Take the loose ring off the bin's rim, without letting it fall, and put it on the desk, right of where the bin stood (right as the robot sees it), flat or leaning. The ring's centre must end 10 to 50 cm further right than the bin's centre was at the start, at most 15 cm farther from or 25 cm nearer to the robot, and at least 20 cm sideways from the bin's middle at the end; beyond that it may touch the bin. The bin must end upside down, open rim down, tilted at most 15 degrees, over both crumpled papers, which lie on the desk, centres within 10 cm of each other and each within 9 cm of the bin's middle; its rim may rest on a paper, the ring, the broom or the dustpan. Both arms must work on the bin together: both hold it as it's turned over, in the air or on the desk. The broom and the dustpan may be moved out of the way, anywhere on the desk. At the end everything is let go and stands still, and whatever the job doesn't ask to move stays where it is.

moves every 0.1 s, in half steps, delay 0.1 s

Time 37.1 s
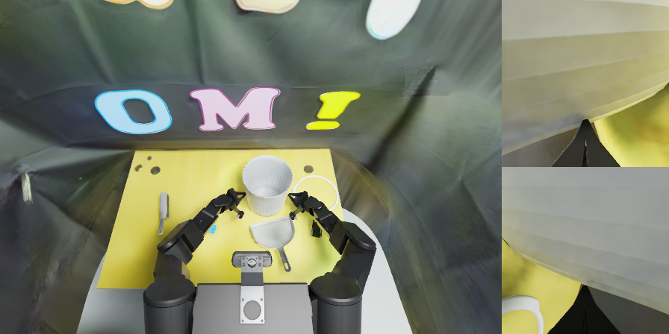C556 R538813419432535564471406520000e591748333 L486813420574534558470594483000e418756335

R453482498499494507500 L518482498497502494500
R446466494496492513500 L524464495494504489500
R437444494490490523500 L522440493491506478500
R429428494488490530500 L527422495487508469500
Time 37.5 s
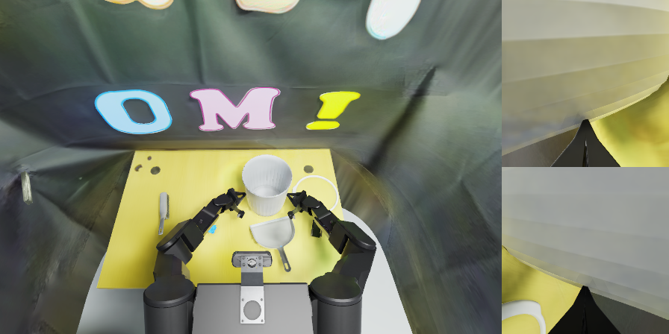C556 R536813419432537563473407525000e592747333 L485813420573537557471593477000e418755335

R422420502487490534500 L528420499485506467500
R417424502483490536500 L534424499482506467500
R414438499480492533500 L535430497479506467500
R412444495479492535500 L537432499479506467500
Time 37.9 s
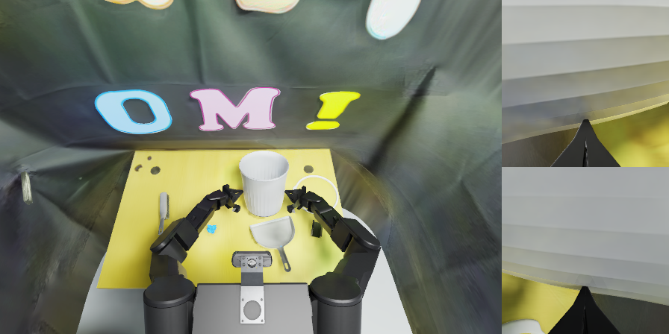C556 R533805420427534559490409540000e594745333 L482806420578533552488591460000e413754334

R415452492479492535500 L538440497479504470500
R413456494477494533500 L538448497478502471500
R413460494476496532500 L535454494478500471500
R411462494479496532500 L532460497476498473500
